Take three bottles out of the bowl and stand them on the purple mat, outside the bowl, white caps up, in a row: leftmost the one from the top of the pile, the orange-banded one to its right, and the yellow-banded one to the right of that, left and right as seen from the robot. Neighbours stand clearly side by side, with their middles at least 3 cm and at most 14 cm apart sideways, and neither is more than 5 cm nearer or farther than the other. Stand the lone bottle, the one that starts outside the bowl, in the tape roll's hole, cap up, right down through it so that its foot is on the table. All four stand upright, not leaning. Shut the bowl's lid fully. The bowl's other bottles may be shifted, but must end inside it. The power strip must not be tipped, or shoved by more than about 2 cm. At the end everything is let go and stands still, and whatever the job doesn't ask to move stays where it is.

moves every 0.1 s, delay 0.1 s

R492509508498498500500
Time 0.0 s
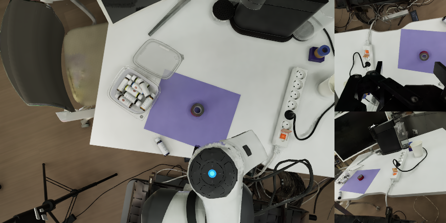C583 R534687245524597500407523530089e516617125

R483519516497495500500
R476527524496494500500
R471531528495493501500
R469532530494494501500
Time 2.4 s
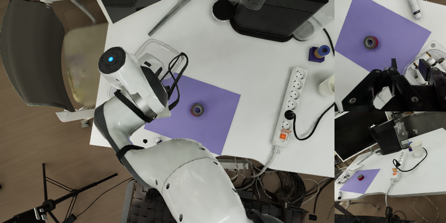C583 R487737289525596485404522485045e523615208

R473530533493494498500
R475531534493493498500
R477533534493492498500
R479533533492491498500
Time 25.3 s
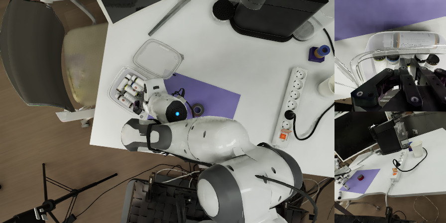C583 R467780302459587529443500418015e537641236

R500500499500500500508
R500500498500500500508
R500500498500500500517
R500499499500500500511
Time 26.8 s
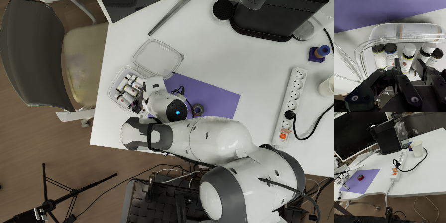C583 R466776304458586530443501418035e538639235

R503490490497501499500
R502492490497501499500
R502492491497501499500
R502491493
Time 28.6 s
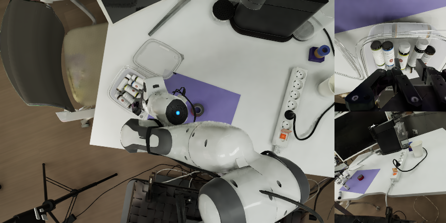C583 R467773301459587528443500418033e537635231

R496519506501501500493
R497518507
R498516508
R498514508503500499500
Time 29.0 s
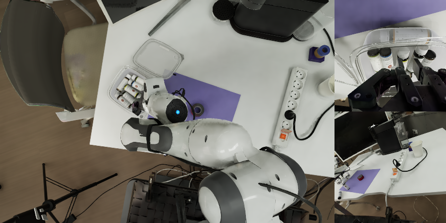C583 R467777301459587526442497419024e537638234

R498513507504500499500
R499510507504500499500
R500510505504499499500
R501510504504499499500
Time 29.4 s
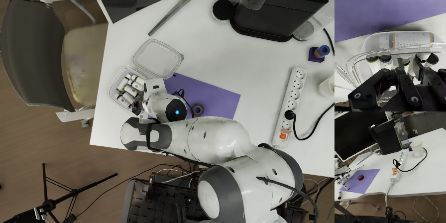C583 R466780301458587527441496419024e537640236

R501510504504499498500
R501508503504498498500
R500507503503498498500
R499506503503498498500
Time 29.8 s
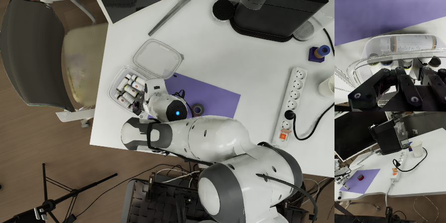C583 R467781301459587527440497420024e537642236

R499506503503498498500
R499506502503498498500
R499506502503498498500
R499505502503498499500
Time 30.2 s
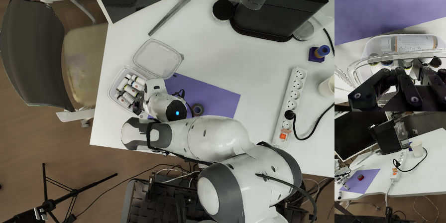C583 R467781301459587528441498419024e537642236

R499504501
R499502500
hold
hold
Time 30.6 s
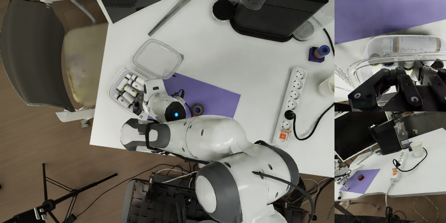C583 R467782302460587529442500419024e536643237

hold
R500501500499500500476
R500501499499500500476
R500501500499500500479
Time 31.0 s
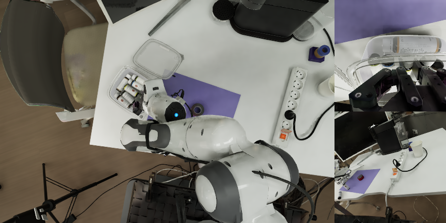C583 R467782302459587529442501418021e536643237

R500500499499500500480
R500500499499500500480
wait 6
R501497499
R501494499
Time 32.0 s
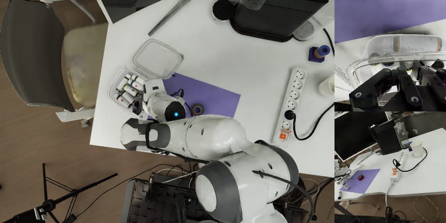C583 R466782302459587529442500418021e536643237

R501477498
R501460498
R502443499
R503430499
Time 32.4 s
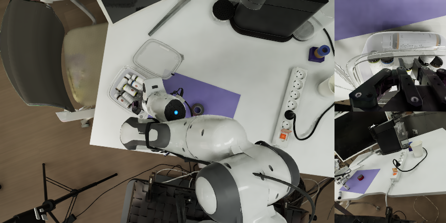C583 R466780302459587528443499418021e536641236

R506441496
R508459493
R508476491500503498490
R507485491
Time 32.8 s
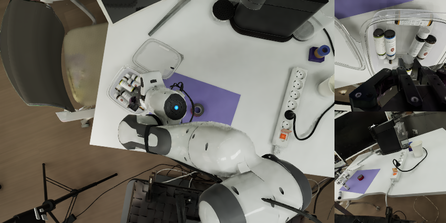C583 R465767304458586528444499417021e537632229

R505488493
R504487495
R504487497
R503489498
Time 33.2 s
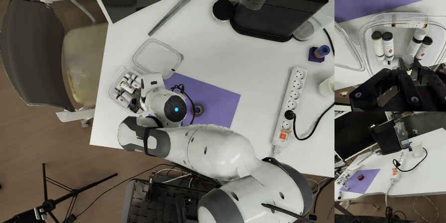C583 R466766302459587528443499418021e536630227

R503493499
R502498500
hold
R499502502
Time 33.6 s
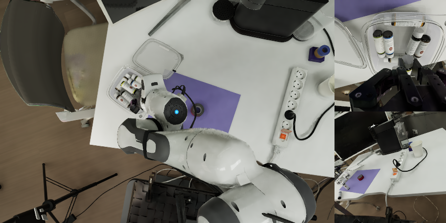C583 R467763301460587529442500419021e536627225

R498502502
R498502502
R498502502
R498502502
R498502502
R498502502
R498502502
R498501502
R498500503
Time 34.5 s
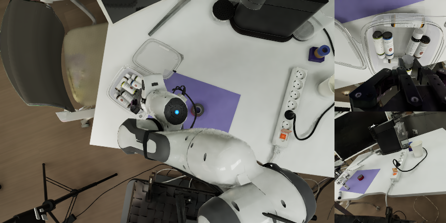C583 R467764301460587528442500419021e536627225

R498500503
R499500503
hold
hold
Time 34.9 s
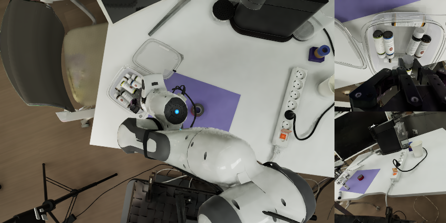C583 R467764302460587529441499419021e536628225

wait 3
R513495493497498494490
R526491486494498488490
R529490484493498487490
R536482480492498484490
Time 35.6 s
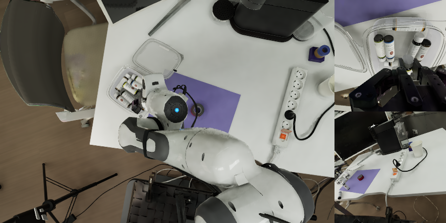C583 R469765301463589526443500418021e534626224

R540477476490499482490
R540478474491500483490
R544477471491500483490
R547478468490501482490
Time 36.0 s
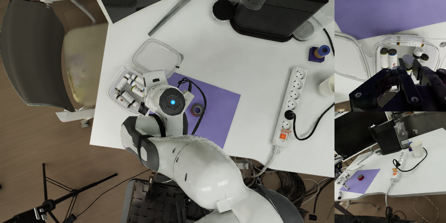C583 R478762297476595518446502416021e525619215

R547482468490501483490
R549482468490501482490
R550483467490501482490
R548484469491501483490
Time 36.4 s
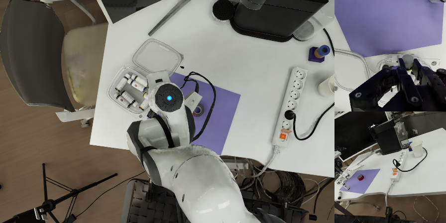C583 R489758291491599509448503415021e523614207

R549484468491501482490
R551485467490501482490
R548486469491501483490
R549486469491501482490
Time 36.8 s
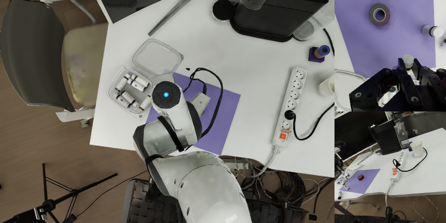C583 R501756284506600500450503414021e524611202

R551486469491501481490
R546487472492501482490
R547488472491501481490
R550489471491500479490
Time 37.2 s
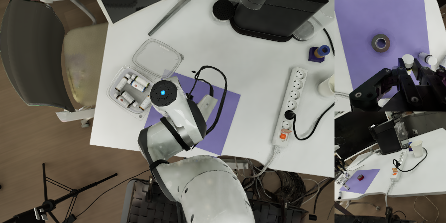C583 R513754277521597491451502413021e524610200

R543490476492501482490
R544491477492501481490
R547493477491500479490
R539494483493500482490
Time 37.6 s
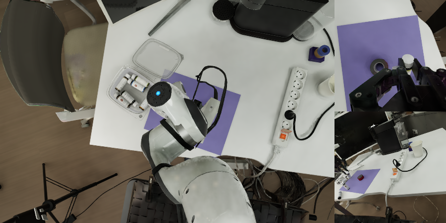C583 R524753270537591482454502411021e524610200

R538499484492500481490
R539502483490500479490
R540506484489500476490
R538511486488500474490
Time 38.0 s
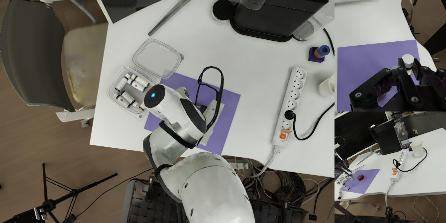C583 R533754264552582475456501410021e524612203

R533516490488500473490
R528520493488499473490
R520515499492500480490e481531539
R515516502495500484490e482529533
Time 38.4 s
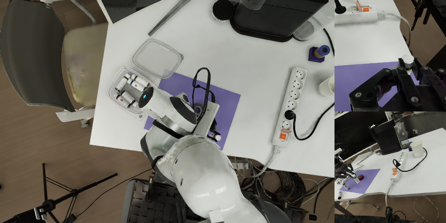C583 R541759259569565467458498409021e521619214

R513512504497500486490
R512509504498500487490
R512508504498500489490
R512506504499501490490
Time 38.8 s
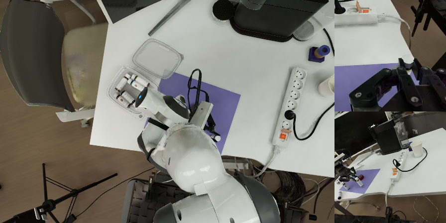C583 R542766259574557465459497409021e517626222

R512503504499501491490
R511502504500501492490
R511501504500500493490
R510498503501500493490
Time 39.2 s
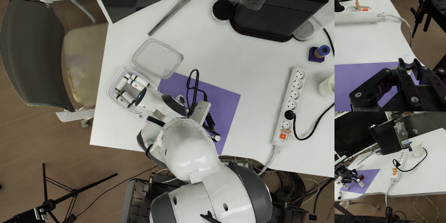C583 R542769259576554463458497409021e515630226

R510500503501500494490
R511502503502500494490
R511502503502500495490
R511502503502500495490
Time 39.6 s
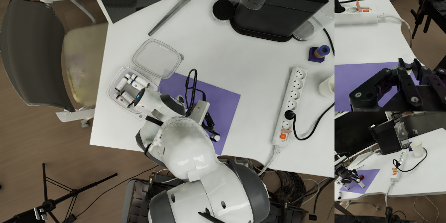C583 R542769259577553463458497409021e515631227

R511502503502500495490
R511502503502500496490
R511502503502500496490
R511502503502501496490
R509502502501501496490
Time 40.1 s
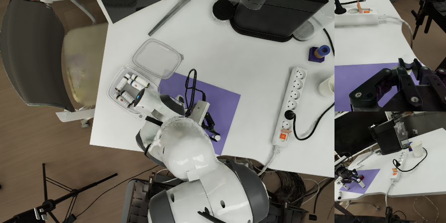C583 R543769259578552464459498409021e515631227

R506502501
R503502500
R502502500
R502502499
